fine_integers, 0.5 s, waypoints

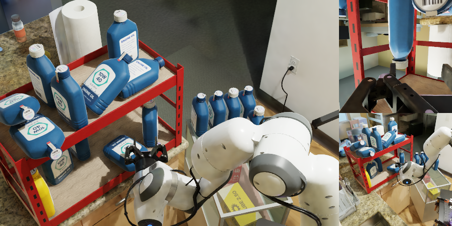R 608 -259 187, 42 -90 -9, 91 42 2, 68. Camera 198 617 1315, 24 -65 -72, -94 -35 0
60844,-25944,18733,9476,14508,-8365,6766

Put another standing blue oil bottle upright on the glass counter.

78664,-14132,22124,4450,15794,-4311,6739
